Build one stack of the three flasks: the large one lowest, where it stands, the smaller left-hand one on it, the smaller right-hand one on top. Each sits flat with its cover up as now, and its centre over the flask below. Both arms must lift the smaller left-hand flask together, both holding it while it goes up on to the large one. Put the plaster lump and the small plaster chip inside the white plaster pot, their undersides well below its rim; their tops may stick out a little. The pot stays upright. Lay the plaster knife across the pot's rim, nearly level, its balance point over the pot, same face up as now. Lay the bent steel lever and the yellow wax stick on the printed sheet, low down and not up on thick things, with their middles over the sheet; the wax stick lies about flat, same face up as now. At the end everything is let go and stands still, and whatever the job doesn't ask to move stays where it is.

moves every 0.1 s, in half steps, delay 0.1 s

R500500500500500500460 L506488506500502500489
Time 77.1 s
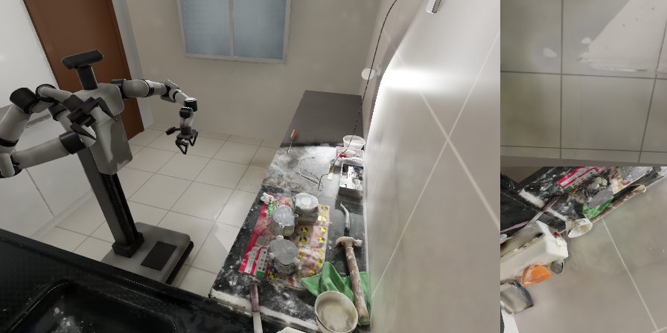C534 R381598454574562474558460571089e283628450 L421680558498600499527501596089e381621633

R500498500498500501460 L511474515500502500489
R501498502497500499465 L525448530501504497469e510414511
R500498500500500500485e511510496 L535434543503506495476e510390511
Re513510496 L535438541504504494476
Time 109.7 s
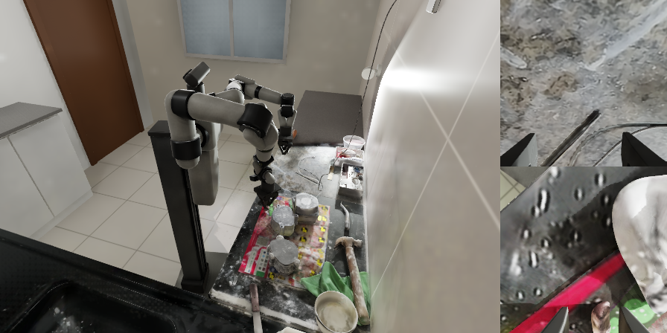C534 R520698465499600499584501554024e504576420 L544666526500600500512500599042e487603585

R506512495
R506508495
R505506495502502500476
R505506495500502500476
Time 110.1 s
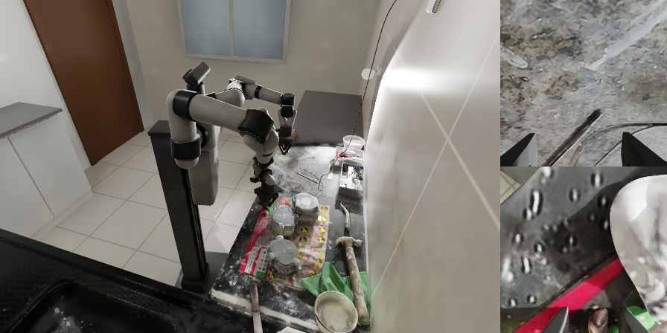C534 R520699465499600500585501553019e504578418 L544666526500600500512500599042e487603585

R503508492500502500487
R499504492500502500493
R499502492500500500493
R499502492500500500493
R501502492
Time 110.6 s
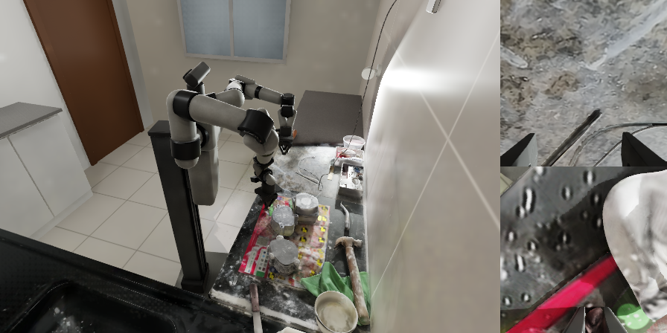C534 R521699465500600500585500553008e504579418 L544666526500600500512500599042e487603585

R501504492
R501504492
R501504492
R501504492
R499502492
R499502492
R501504492
R501504492
R499502492
R499502492
R499504492
R499504492
R498488496
R498472498
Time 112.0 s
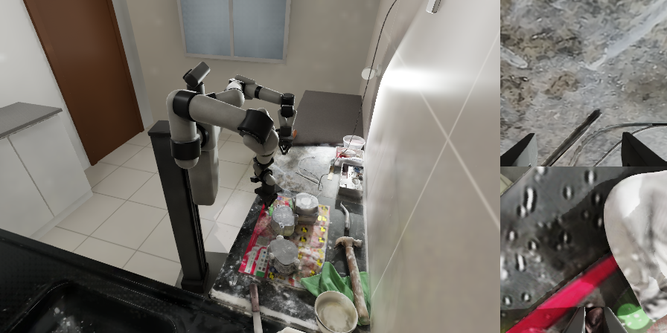C534 R521699465500600500584500554008e504577417 L544666526500600500512500599042e487603585

R498438500
R504408504
R516406484e435436461
R523418459500504496493e428450450
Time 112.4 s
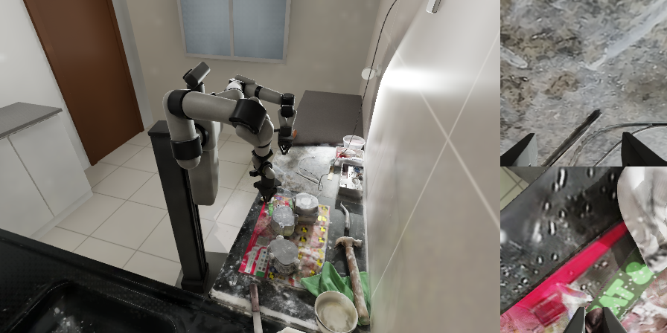C534 R520688463499600499584502554008e498569415 L544666526500600500512500599042e487603585

R535448417498506496493
R536470395
R548480374498506496493
R553478371495508495493e435504441
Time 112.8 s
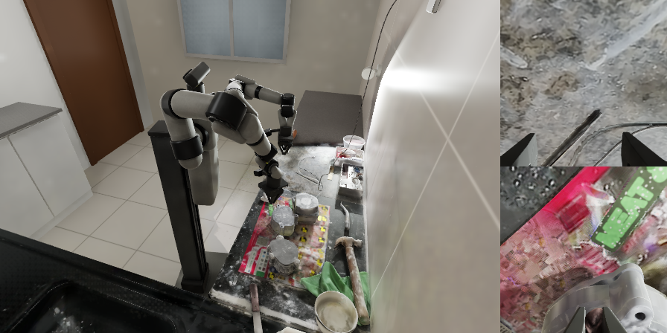C534 R524680446498600499585502552008e484563405 L544666526500600500512500599042e487603585

R552478375495504495493e441514442
R550482373500506496493
R543486370498506498493
R545484370496506496493
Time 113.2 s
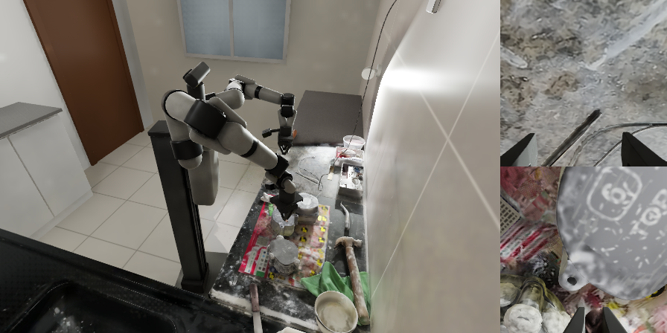C534 R534676420502600496587501549008e474564396 L544666526500600500512500599042e487603585

R544484374498504496493e480526468
R546484374498504498493e488530467
R541488370498506498493
R537492369496506500493
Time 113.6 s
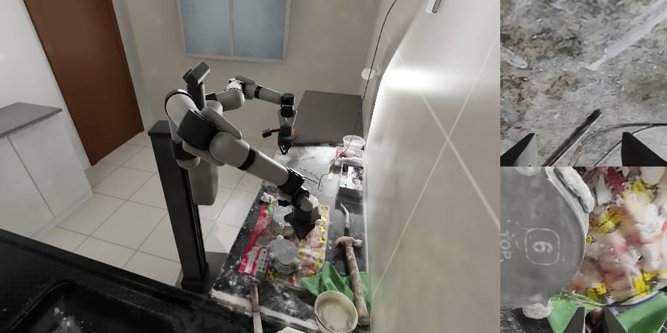C534 R543673394504600494588500547008e471568391 L544666526500600500512500599042e487603585

R542488374496506498493
R548484376496504496493
R545488382498502498493e541548489
R545492384498502498493e551558492
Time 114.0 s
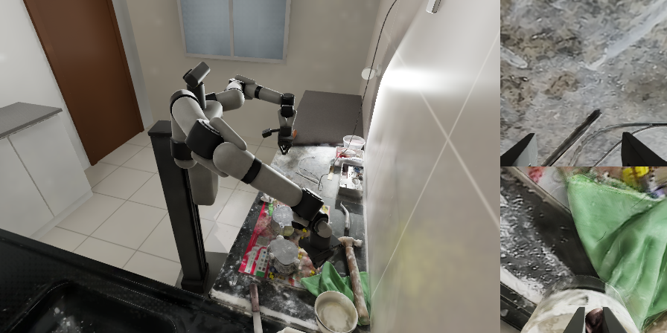C534 R551670367504599490590500544008e477574390 L544666526500600500512500599042e487603585

R534498395
R523506407498504502493
R522506445
R523504473
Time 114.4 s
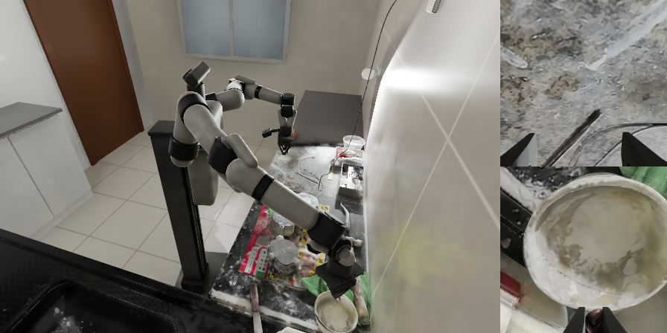C534 R557667344505599488591500541008e488585390 L544666526500600500512500599042e487603585

R516508496
R505510505
R501506508
R505498505
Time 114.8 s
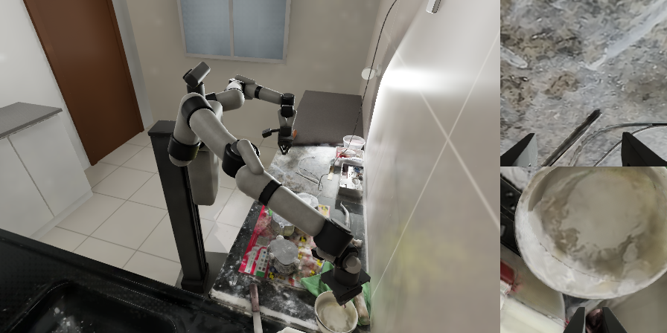C534 R558668341505599488591501542008e494589393 L544666526500600500512500599042e487603585

R507496505
R507496507
R504498504
R504498502
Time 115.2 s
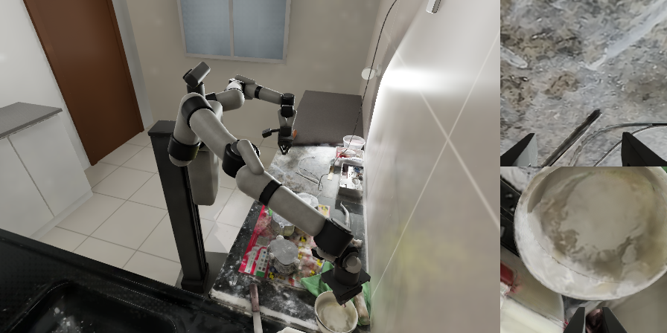C534 R559669342504599489591501542008e494589393 L544666526500600500512500599042e487603585

R504498502
R496502498
hold
hold
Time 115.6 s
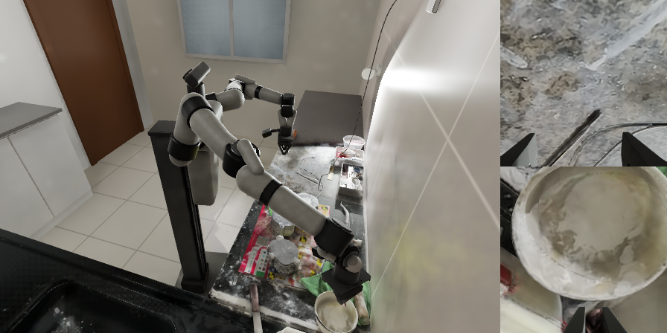C534 R559668342504599489591501542008e494589393 L544666526500600500512500599042e487603585

hold
R500512502
R498526504
R499556508
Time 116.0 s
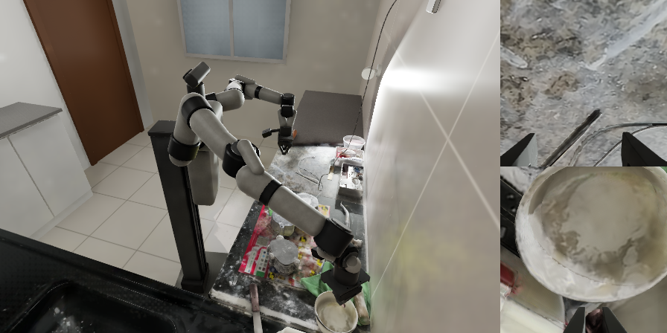C534 R558669342504599488591501542008e495590393 L544666526500600500512500599042e487603585

R499578512
R498590514
R497590512
R503566510
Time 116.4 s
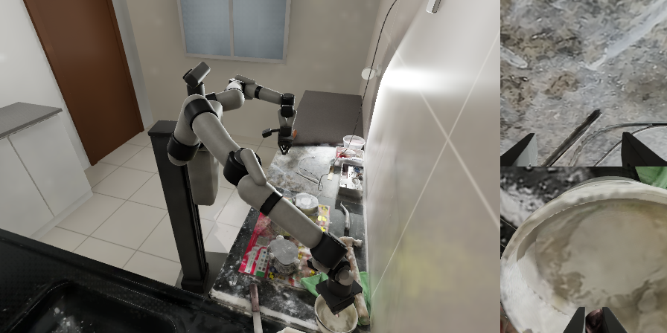C534 R557683342504599488591501541008e495596392 L544666526500600500512500599042e487603585

R503548508
R503530506
R505524505
R507514505500498498515
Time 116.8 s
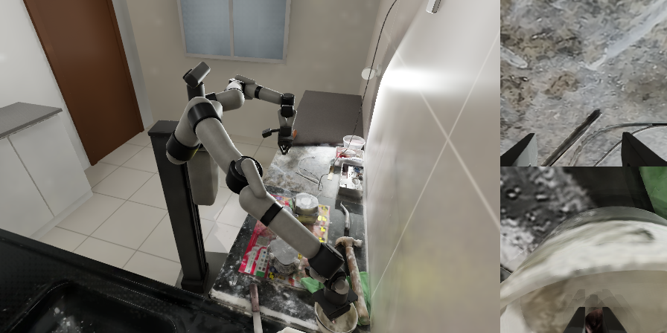C534 R557692343504599489591501541008e496601392 L544666526500600500512500599042e487603585

R505510505500500498515
R505504505500500498513
R509502509
R509502509
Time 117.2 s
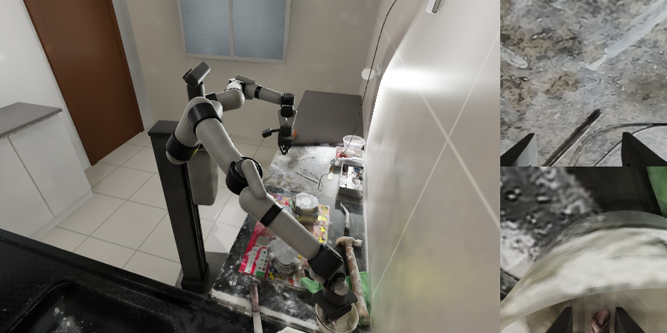C534 R556693342504599488591502541021e496602392 L544666526500600500512500599042e487603585

R509502509e495504495
R505502507e495504495
R500502504
hold
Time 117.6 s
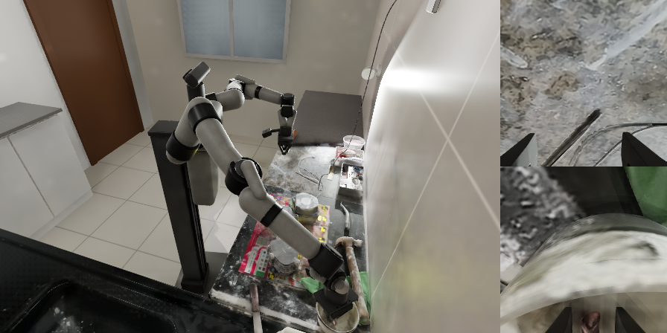C534 R558693344505599488591500541021e496602392 L544666526500600500512500599042e487603585

R498502498
hold
hold
R498486500
R498470498
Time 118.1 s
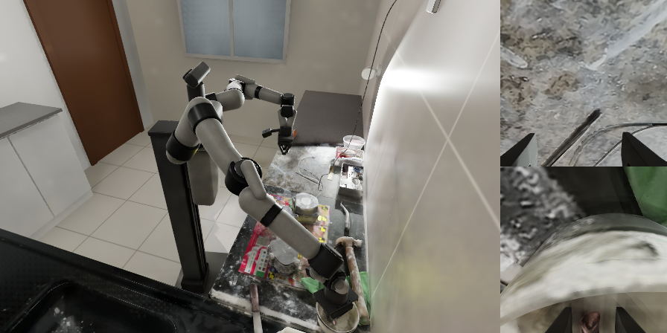C534 R558693344505599489591500541021e495600391 L544666526500600500512500599042e487603585

R502432500
R502400498
R506392517500498496500
R499410540500494496500
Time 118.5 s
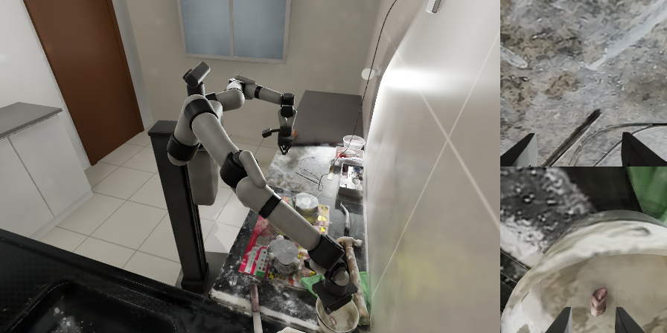C534 R556683346503599490591502542021e492594391 L544666526500600500512500599042e487603585

R481452579500490500510e423428475
R470478604498488500510e421440477
R462492619500486502513
R464492619500488502508
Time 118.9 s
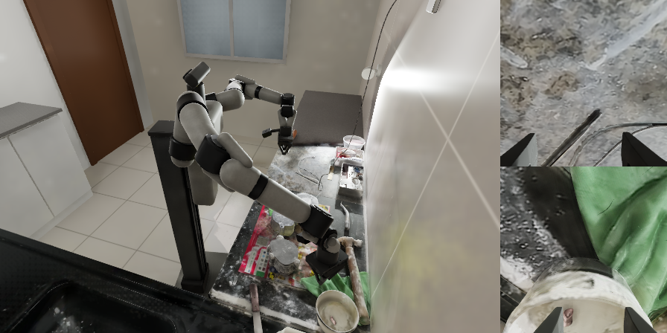C534 R552677365503600491586502550031e479581387 L544666526500600500512500599042e487603585

R470486620500488500511
R472486626500486500508
R468492625500486502511e471486495
R468494625500486502508e479496494
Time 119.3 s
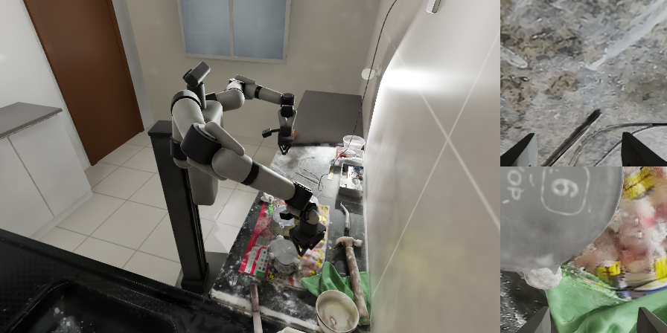C534 R544677392502600492581503559044e472574387 L544666526500600500512500599042e487603585

R470496622500486500511
R460504621500484504508
R462502625500484504511
R473494632500484500508
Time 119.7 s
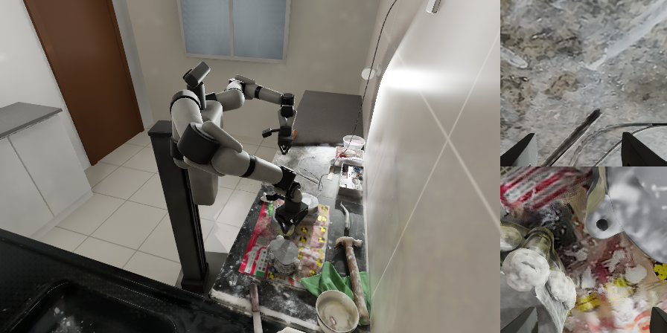C534 R536678417500600494575504566056e472574387 L544666526500600500512500599042e487603585

R469496634500482502511e539518509
R461502633500482504508e550528510
R465506633500484502511
R461508633500484504508
